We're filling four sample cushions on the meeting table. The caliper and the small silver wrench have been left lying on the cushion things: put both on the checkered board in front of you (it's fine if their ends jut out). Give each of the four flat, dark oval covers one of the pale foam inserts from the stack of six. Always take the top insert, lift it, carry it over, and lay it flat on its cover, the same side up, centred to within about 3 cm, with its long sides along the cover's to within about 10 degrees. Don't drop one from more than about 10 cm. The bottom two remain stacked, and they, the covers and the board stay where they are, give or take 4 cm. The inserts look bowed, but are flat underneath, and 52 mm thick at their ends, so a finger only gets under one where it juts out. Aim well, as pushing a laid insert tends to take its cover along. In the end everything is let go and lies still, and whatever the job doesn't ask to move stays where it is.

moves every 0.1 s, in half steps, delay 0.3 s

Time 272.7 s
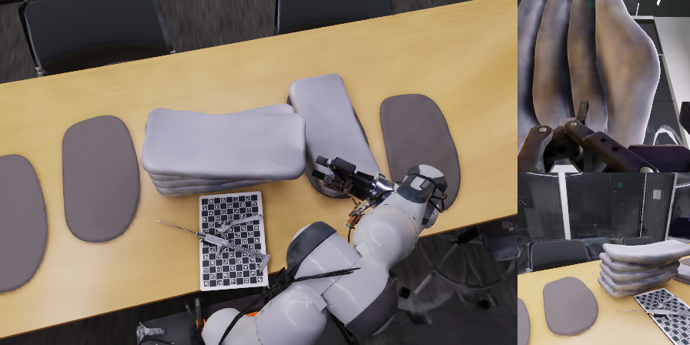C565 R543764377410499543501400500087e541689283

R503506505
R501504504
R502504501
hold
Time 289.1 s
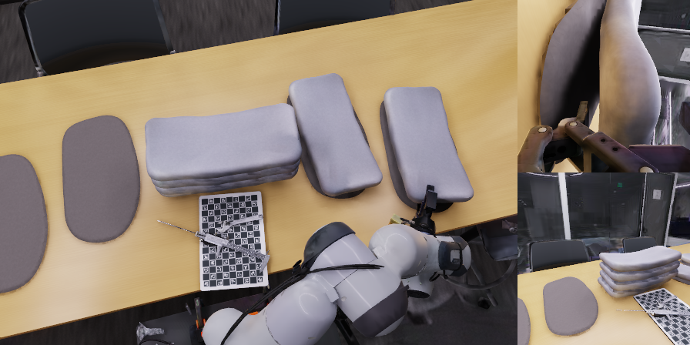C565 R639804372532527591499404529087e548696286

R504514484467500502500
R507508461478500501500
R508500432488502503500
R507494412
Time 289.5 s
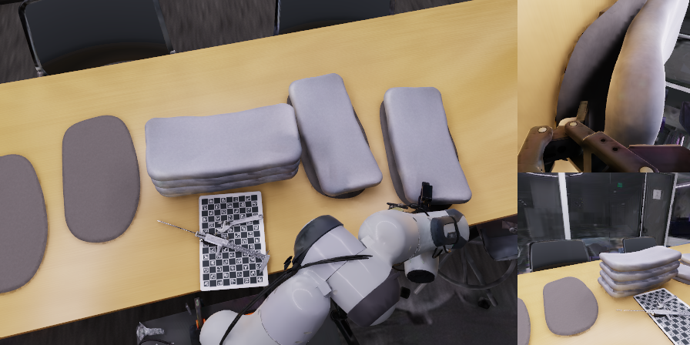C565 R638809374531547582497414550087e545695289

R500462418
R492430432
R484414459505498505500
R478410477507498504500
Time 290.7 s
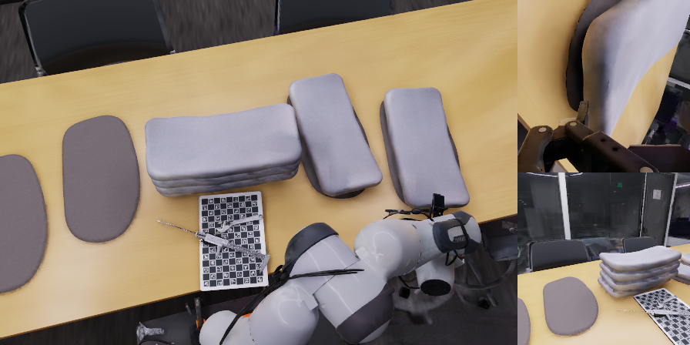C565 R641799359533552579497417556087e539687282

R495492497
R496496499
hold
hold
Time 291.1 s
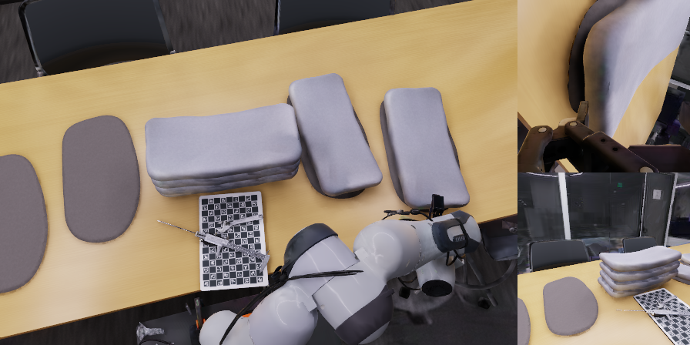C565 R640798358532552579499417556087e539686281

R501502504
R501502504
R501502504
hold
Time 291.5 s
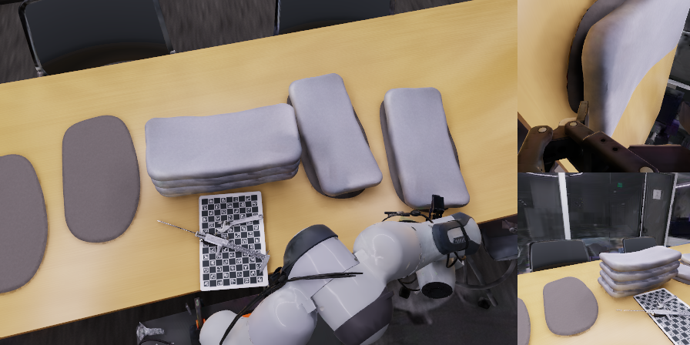C565 R639797358531552580499416555087e538686281

hold
R504502501
R504500499
R504500501
R504500501
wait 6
R502504500
R502504500
R492498500498496500460
R482492502496492499460
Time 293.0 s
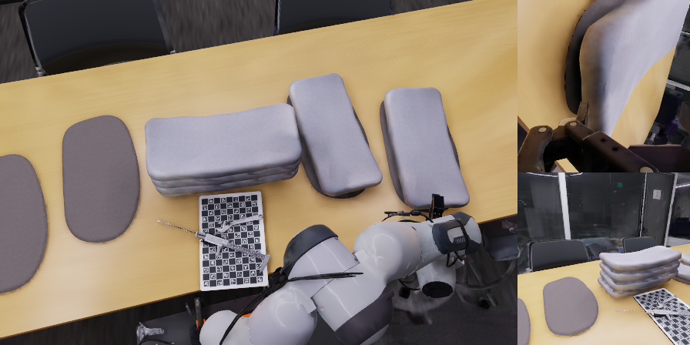C565 R639797358531552580499416555087e538686280

R454474505488482501460
R428454507482472502460
R391424510474460502460
R358402508469452501460
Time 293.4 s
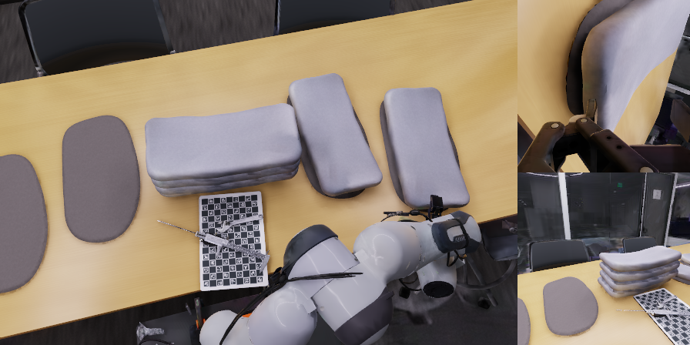C565 R638798359528554580495418557064e537685280

R333392508465448500460
R319390507465444500464
R311398511467446500474
R308410514469446499484
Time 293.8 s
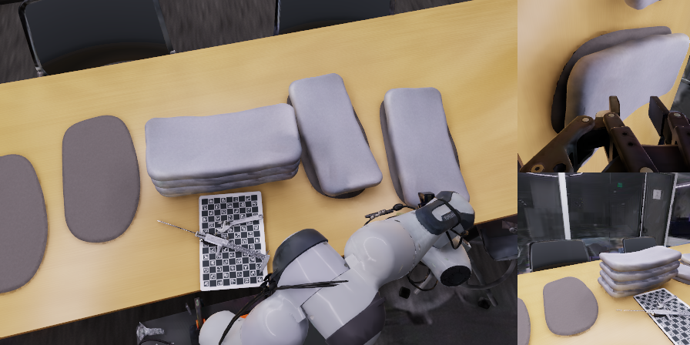C565 R624787362508566575479428566026e530680275

R308426522473450498493
R310436530477452497500
R311450542481456497500
R314458550484460496500
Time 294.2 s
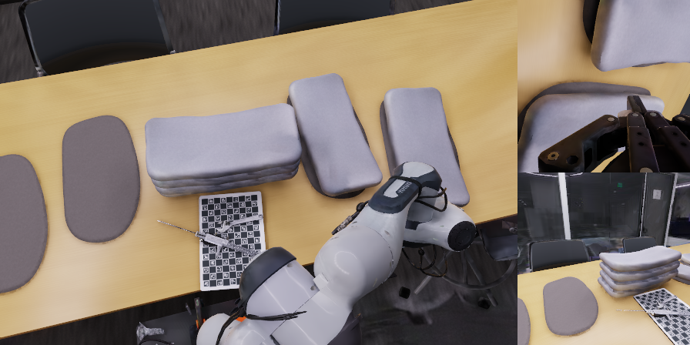C565 R600772367491578562457441569000e518673266

R316466557486462493500
R317472561488464493500
R320474563490466492500
R322474564492466492500
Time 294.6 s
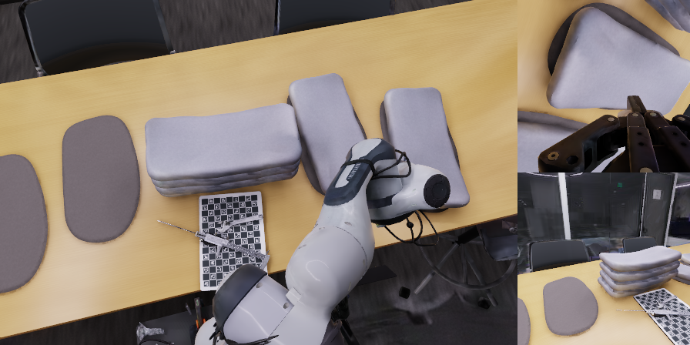C565 R574764377483584551439450561000e510670261

R329472567491466490500
R334470572491466490500
R337468575491466490500
R338470579489466490500
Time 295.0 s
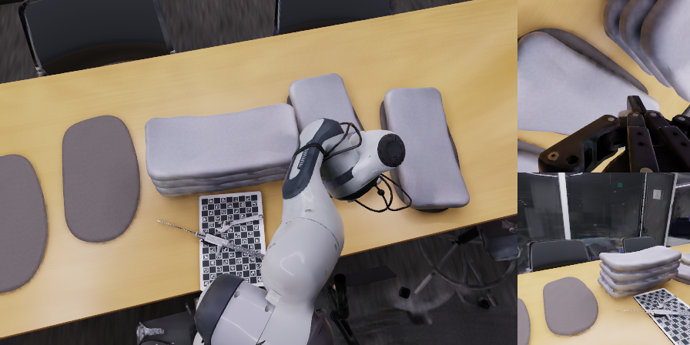C565 R548760389479587544425457550000e505670261

R339476583487466491500
R341480589487466491500
R341484591487466491500
R343486590487466491500
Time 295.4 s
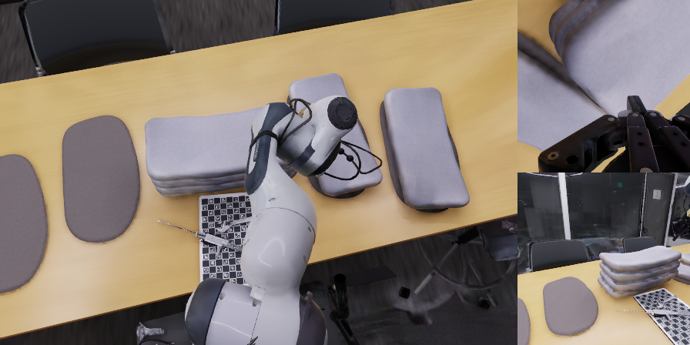C565 R523753400479590538414465536000e503670264

R342496586487466489500
R342504584486468487500
R338518577486470485500
R337530573487472482500
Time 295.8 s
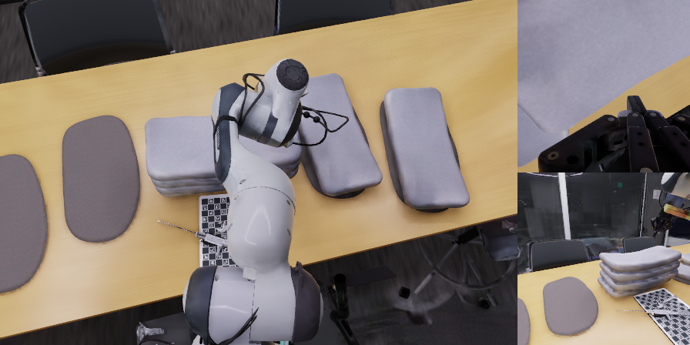C565 R498749412480593531406473520000e502673274

R333544566487474482500
R333554559489474480500
R333564551488476478500
R334570547490478478500
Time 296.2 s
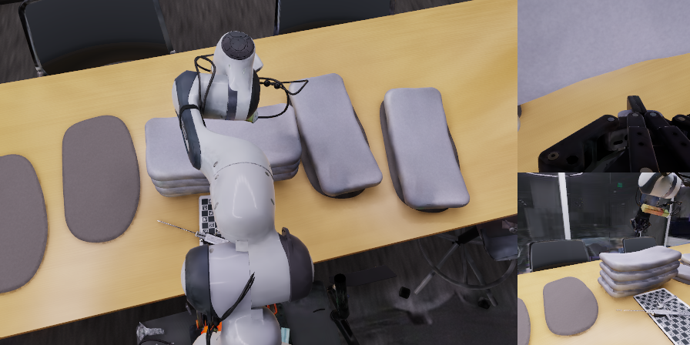C565 R473751422485595526402483506000e499678286

R354566542491482480500
R371560538491484482500
R411546530492488485500
R440534525493492489500
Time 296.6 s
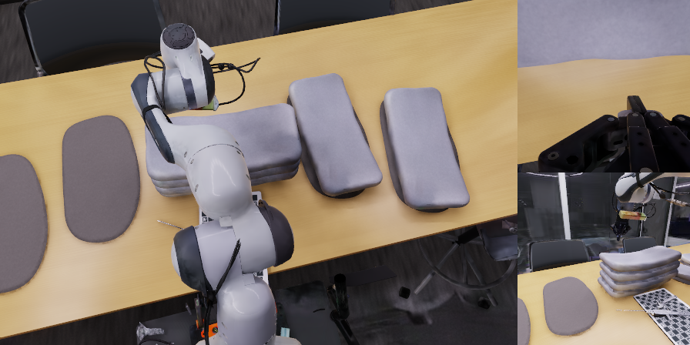C565 R448758428492597522400494493000e492686299

R471522515494498493500
R489514507495500495500
R498510500495502495500
R499510494495502495500
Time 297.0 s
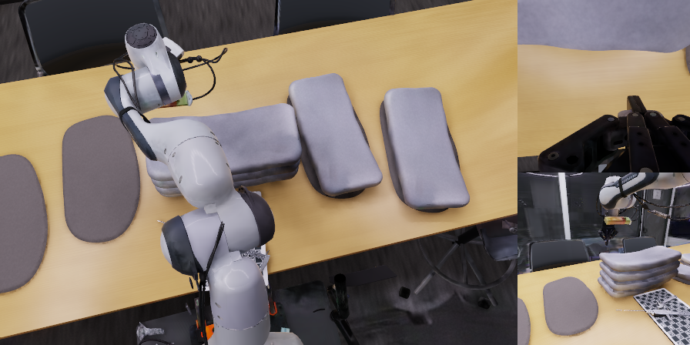C565 R436763432496598521401498486000e486694307

R498512492495502495500
R498514490495502495500
R498514492495502495500
R497510497
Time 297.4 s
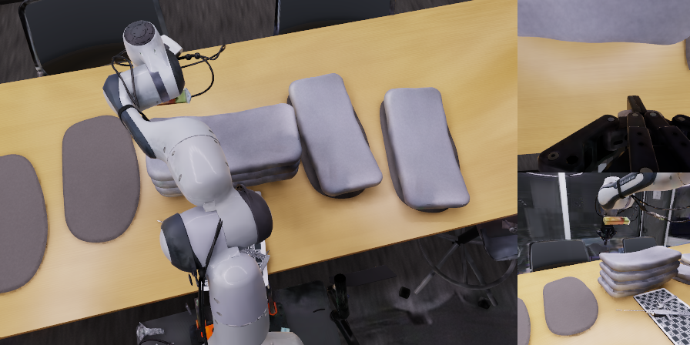C565 R436763433496598521401499487000e485696308

R500504500
hold
hold
hold
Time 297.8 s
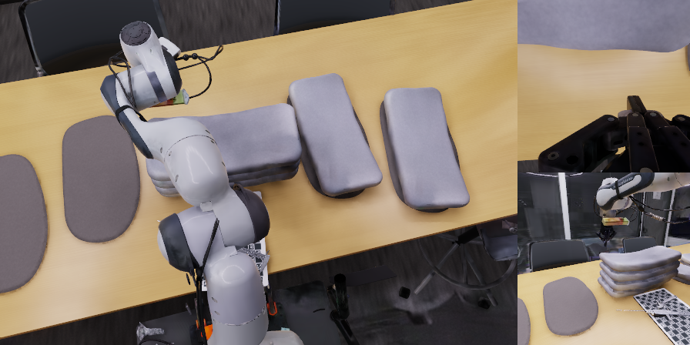C565 R436765432498598518401500487000e484696309

hold
hold
hold
hold
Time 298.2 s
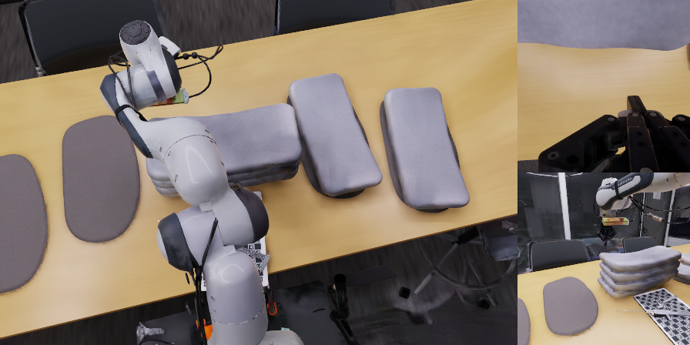C565 R436765433498598519401501488000e484697309

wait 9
R499510496
R497520497
R498546499
R496568501
R496582501
R496588501
R500566482504496501500
R501542463504492501500
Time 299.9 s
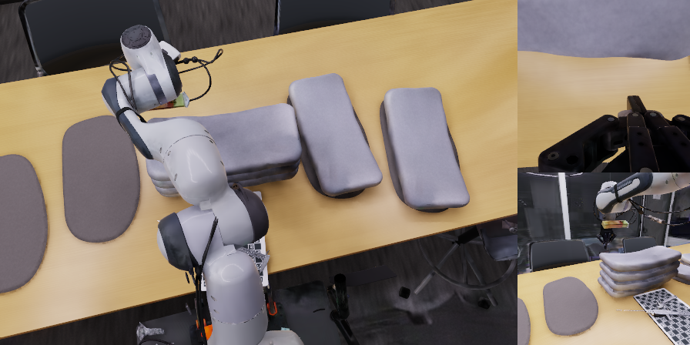C565 R435772431499599517401501487000e483697309

R502518442504488501500
R504498423504484501500
R505486410504480501500
R502484401504480501500
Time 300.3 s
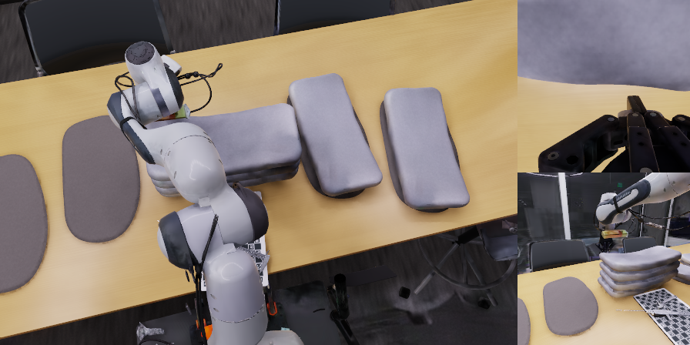C565 R434783429498599516401500485000e484696309

R503486396502480501500
R505492394502480501500
R506494398502480501500
R507494402503480503500
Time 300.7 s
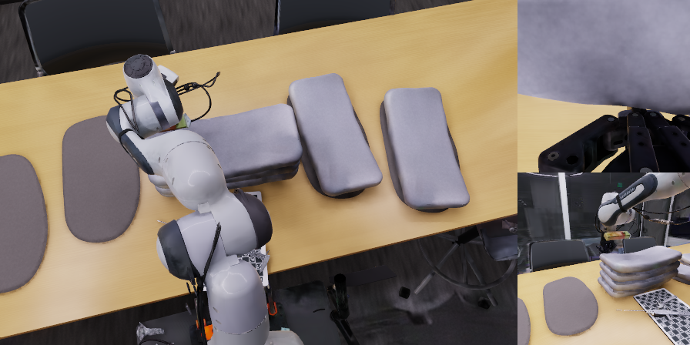C565 R433782419497598517403501477000e485690302

R509494418503482503500
R508494432503486503500
R501484454505492497500
R493476471508496492500
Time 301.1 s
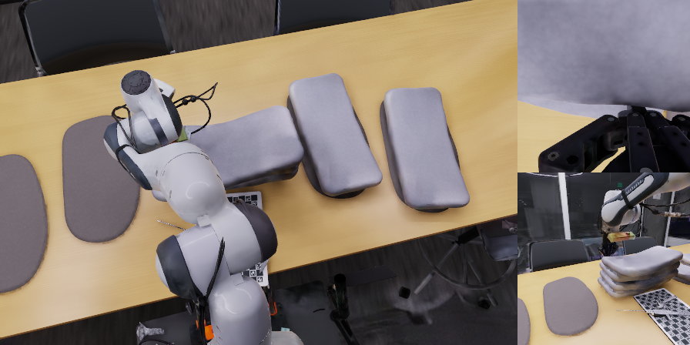C565 R432781407495599516405500469000e487683294

R472454486513498478500
R455436494521502466500
R445442511531498459540
R442452531541492459540
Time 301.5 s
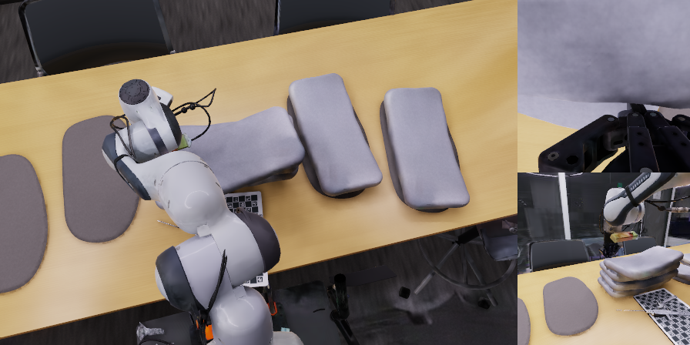C565 R432780402498598518406504466000e487680289

R455478534547486456540
R468502530548484453540
R478514495542486444540
R483518457534492438540
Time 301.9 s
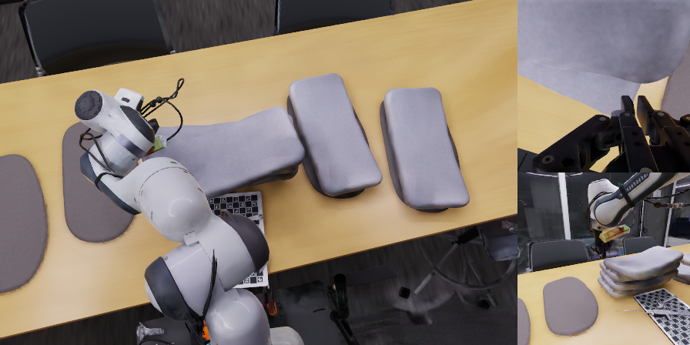C565 R424772403517592535411530465021e482680287

R489514420530496431540
R488506402530498429539
R495502396532498428530
R503504394532496428521
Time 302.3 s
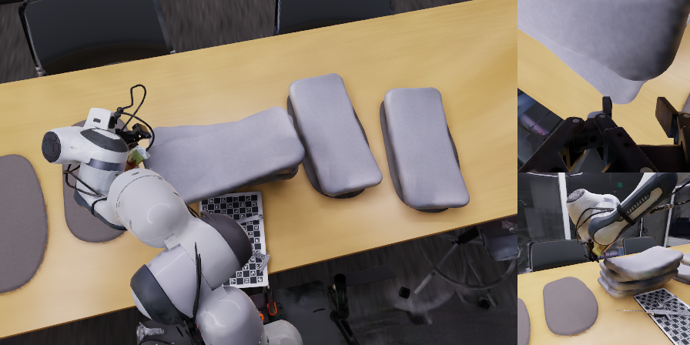C565 R421775398541575552428562469057e474682286

R512508398534494430511
R516512399537492431500
R521514400537488433500
R521516402537486433500
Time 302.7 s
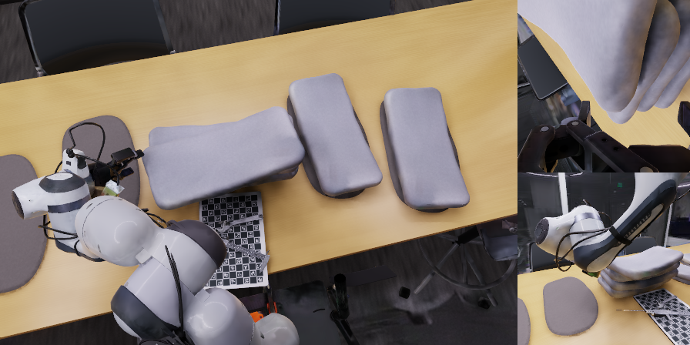C565 R421775381564546561457588479087e465685282

R516512424530488447500
R511510446523490459500
R504502476515492478500
R501496496510494489500
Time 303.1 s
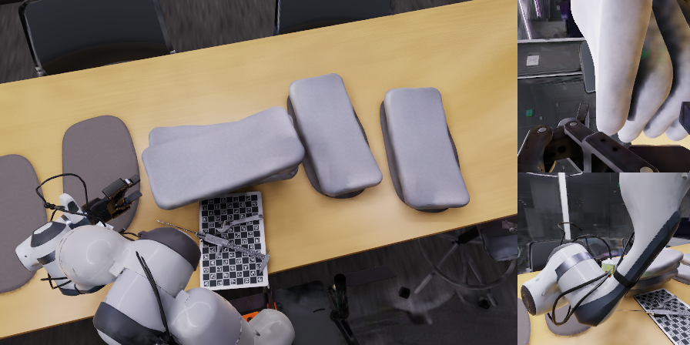C565 R425778364572511569490599494087e456689280

R498492507505496497500
R496492507
R495494505
R493496504
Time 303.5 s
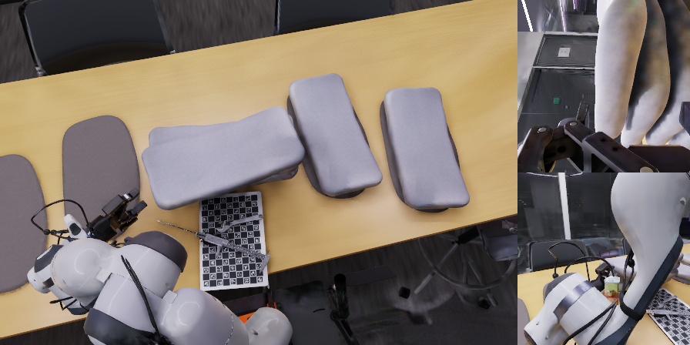C565 R426779361571501570500600499087e452692279

R493496504
R494498501
hold
hold
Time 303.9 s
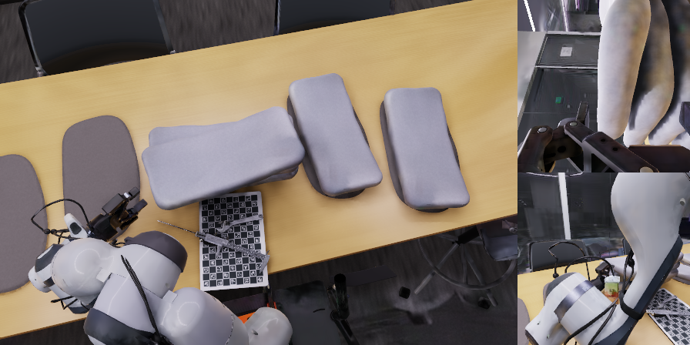C565 R426778361571500571501600500087e452692279

hold
hold
hold
R509502504
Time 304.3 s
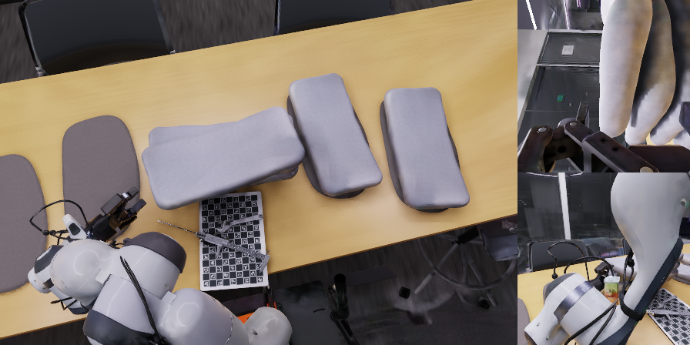C565 R426778361570499571501600500087e452692279

R516502506
R538502511
R558502517
R573502519
R581500521
R570498516
R556496511497500503500
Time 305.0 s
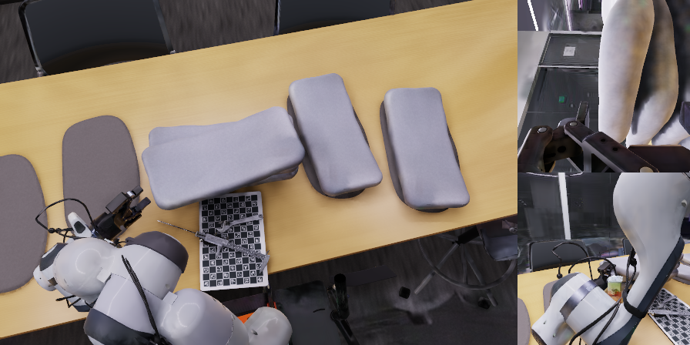C565 R431778363571498571501600501087e453690279

R534496504497500503460
R518498500499498502460
R510500500499498502460
R506502501499498502460
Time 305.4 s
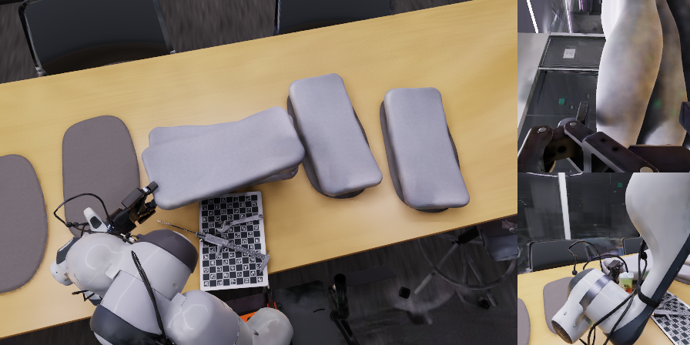C565 R440778366571498570502600501084e456688279

R504502501499498502460
R504500501497498503460
R504500501499500502460
R504500501499500502460
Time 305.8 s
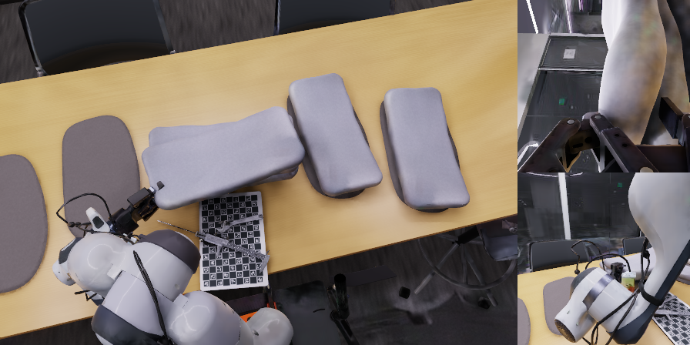C565 R440778366571498571501600501049e457687279

R502500501499500502460
hold
hold
R500504498
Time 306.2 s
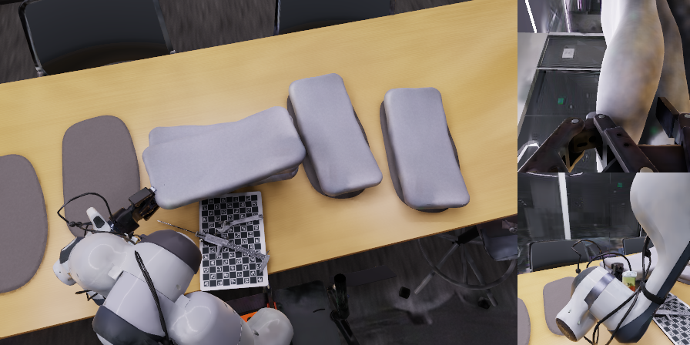C565 R441778366571499571501600501049e458687279

R500504498
R500504498
R498504499
hold
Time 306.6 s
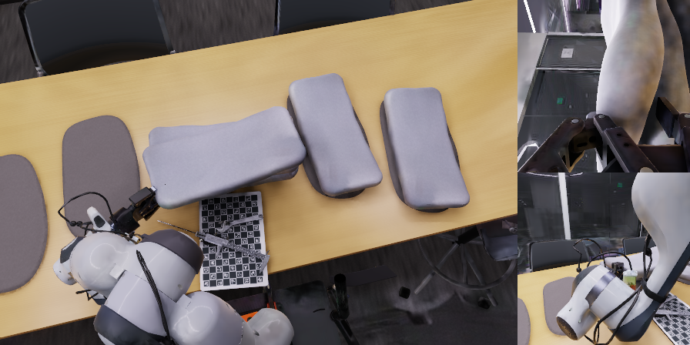C565 R441778366571500571500600500049e459686279

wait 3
R498494499
R498488499
R498464499
R498442499
R500424498
R503410497
R507420496
R511434493499502494490
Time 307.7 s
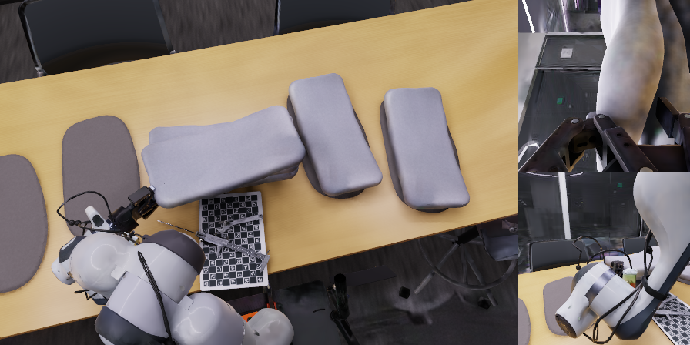C565 R440774366570501571498600501049e461684277

R513458493499502494490
R511474493498502492490
R511484493498502492490
R509486496498502492490
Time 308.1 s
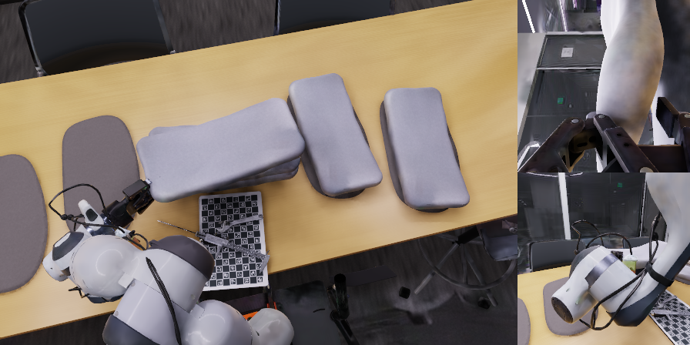C565 R439765366570501572497600501049e465681274

R507486496498502492490
R505484497499502494490
R505484497499502494490
R505486497
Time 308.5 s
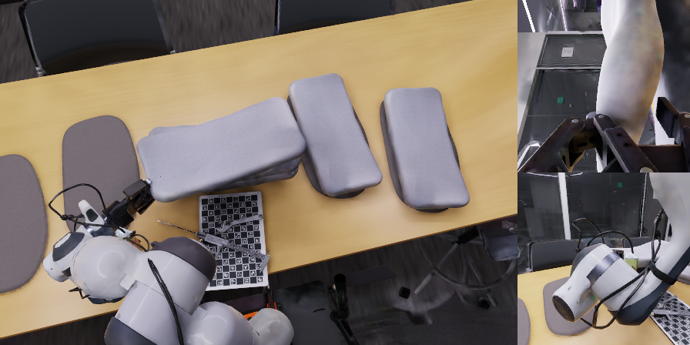C565 R440765366570501572498600500049e465680273

R505488497
R505492497
R503496497
R500500498
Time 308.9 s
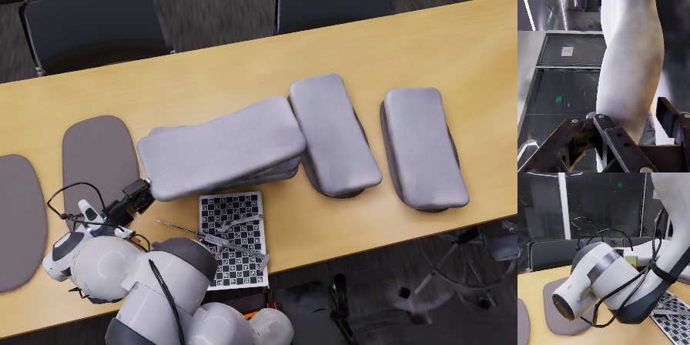C565 R440763366570501571500600499049e466680273

hold
hold
hold
R489502497500498500490
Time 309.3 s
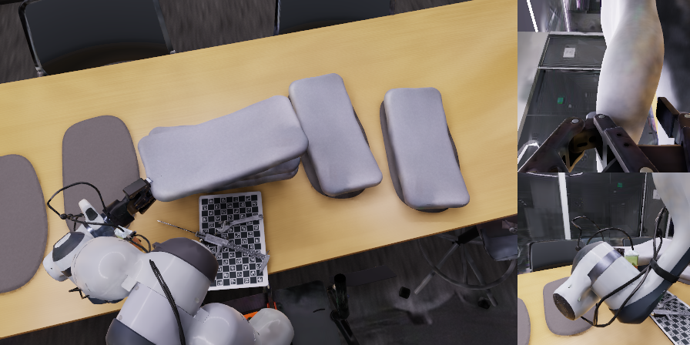C565 R441763366570500571500600500049e466680273

R480504493500494500490
R455506484501484498490
R430510476501474498490
R397514466501460494490
R373518459501450494490
R355522453501442494490
R348526451501440494490
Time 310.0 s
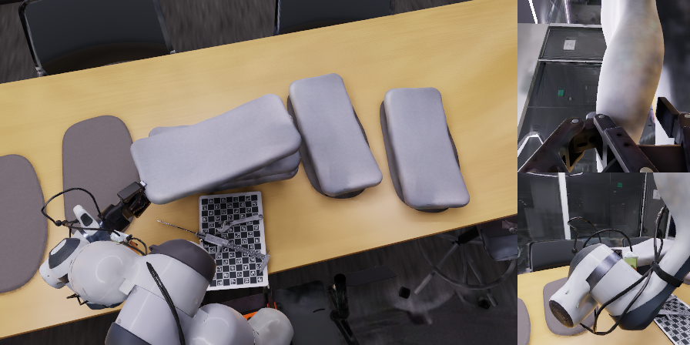C565 R434763362564499577502600500049e465680271

R345528449499438494490
R345530447499438494490
R345532445497438495490
R344532444497438497490
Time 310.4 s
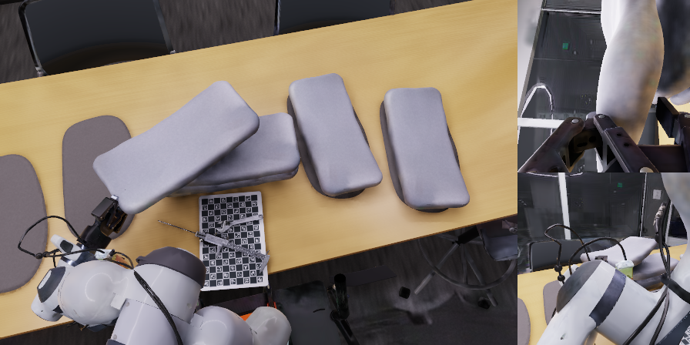C565 R412765354540497592505600501049e463680267

R344534442495438497490
R343534440495438497490
R345538437493440498490
R346540435492440500490
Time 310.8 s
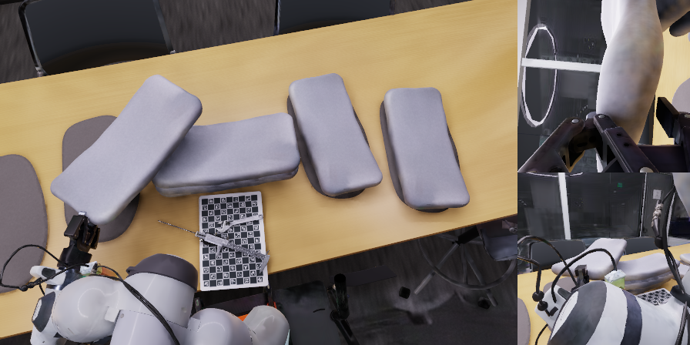C565 R390767345510497599507600503049e462680265

R347546430488440503490
R347550430486442503490
R347558430481442507490
R347562429479444507490
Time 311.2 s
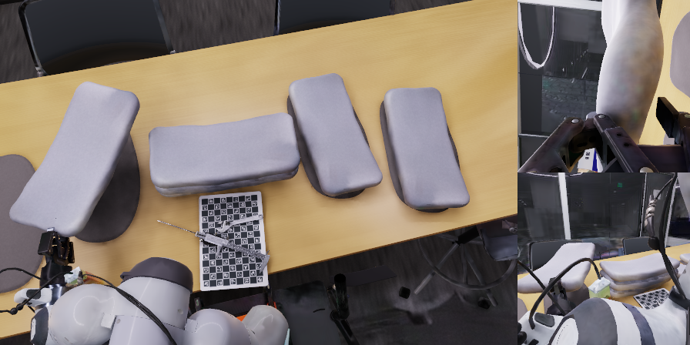C565 R368771335479499598508600503049e461680264

R347568430476444510490
R349572430476446510490
R368580442477454508490
R388586455479462505490
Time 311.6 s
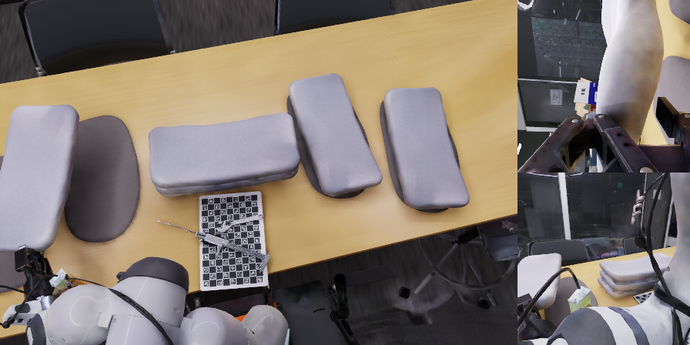C565 R348776323451505587507600497049e458682265

R424592477483476504490
R449596492486486503490
R468588504488494503490
R477578506490498502490
